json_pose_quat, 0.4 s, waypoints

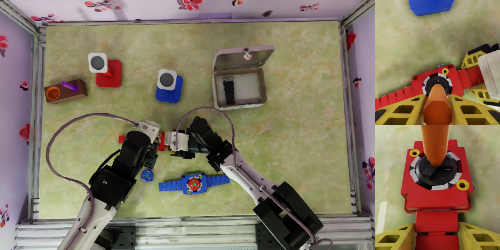R 322 79 13, 7 80 -60, 99 -10 -2, 35. L 331 139 123, 46 -19 -87, -39 -92 -1, 18. Camera 307 20 862, 9 0 -100, -2 -100 0
{"right": {"position": [0.322, 0.079, 0.013], "rotation": [0.308, -0.665, -0.596, -0.328], "gripper": 0.035}, "left": {"position": [0.331, 0.139, 0.123], "rotation": [0.049, 0.947, -0.192, 0.253], "gripper": 0.018}}

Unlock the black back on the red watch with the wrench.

{"right": {"position": [0.322, 0.079, 0.015], "rotation": [0.309, -0.665, -0.595, -0.329], "gripper": 0.020}, "left": {"position": [0.324, 0.141, 0.131], "rotation": [0.053, 0.946, -0.168, 0.273], "gripper": 0.003}}
